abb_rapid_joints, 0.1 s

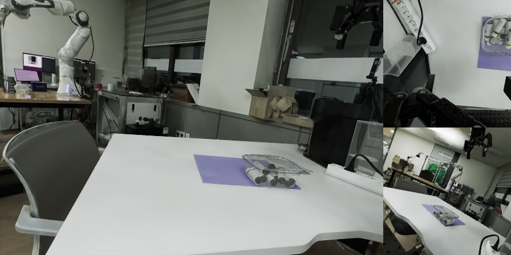R joints -13 -28 -4 -137 -15 126 1, 445 -180 439, 23 -26 -94, 22 95 -21, 88. Camera -7 381 288, 94 -28 -20, -26 -96 12
MoveAbsJ [-12.9,-28.3,-4.1,-137.2,-15.3,125.8,0.7], vmax, fine, tool0;
g_MoveTo 88.4;

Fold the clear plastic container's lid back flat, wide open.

MoveAbsJ [-10.4,-31.0,-10.2,-148.0,-12.4,139.8,-7.6], vmax, fine, tool0;
